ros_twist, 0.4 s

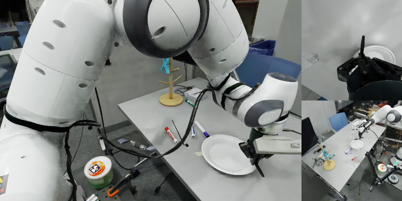R 625 -125 69, 2 0 -100, -78 63 -2, 9. Camera 82 -313 622, 44 74 -51, 84 -54 -6

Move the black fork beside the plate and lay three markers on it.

twist: {linear: {x: 0.034, y: -0.135, z: -0.015}, angular: {x: 0.00, y: 0.00, z: 0.01}}
gripper: {position: 0.000}
